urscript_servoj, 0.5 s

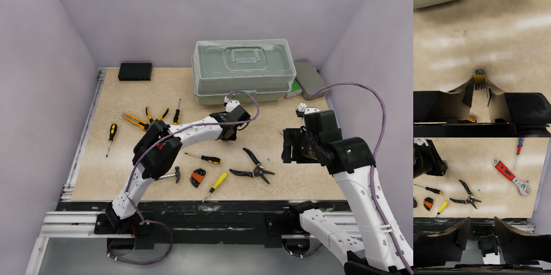R joints 15 52 64 -69 7 12, 183 -271 214, 53 2 -85, 1 -100 -2, 59. L joints -51 131 100 -29 -24 -38, 367 -74 19, 59 -7 -81, -12 -99 0, 30. Camera -109 12 864, 48 0 -88, 0 -100 0
servoj([0.2680, 0.9132, 1.1190, -1.2081, 0.1237, 0.2124]) # right
rq_move(92) # right
servoj([-0.8915, 2.2885, 1.7484, -0.5113, -0.4173, -0.6570]) # left
rq_move(173) # left

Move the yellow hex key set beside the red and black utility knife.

rq_move(89) # right
servoj([-0.7678, 1.9128, 1.3758, -0.4911, -0.3758, -0.5961]) # left
rq_move(255) # left
